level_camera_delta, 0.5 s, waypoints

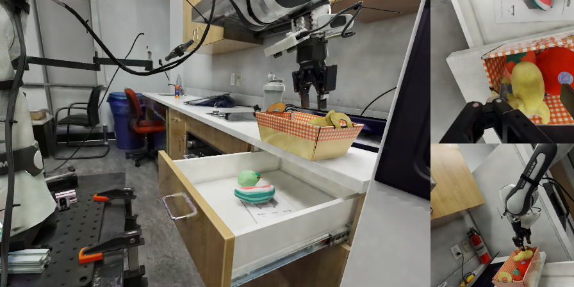R 266 45 573, 20 98 -2, -23 7 97, 64. Camera 388, 1 27 96, 100 -5 0

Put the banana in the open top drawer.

R511559501500500500499
